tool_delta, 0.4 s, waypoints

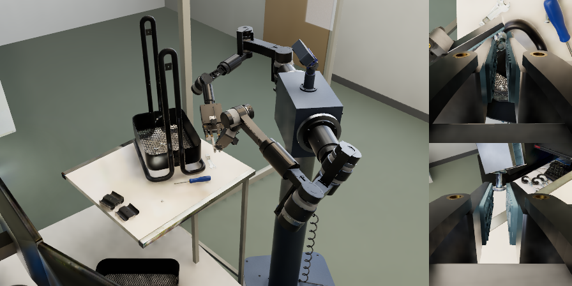R 11 1093 1558, 14 51 -85, -99 2 -15, 11. L 12 1062 1535, -29 78 55, -40 42 -81, 8. Camera 1251, 0 56 83, 100 0 0

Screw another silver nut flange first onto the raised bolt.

R501500500500500500489 L500500499501500501525
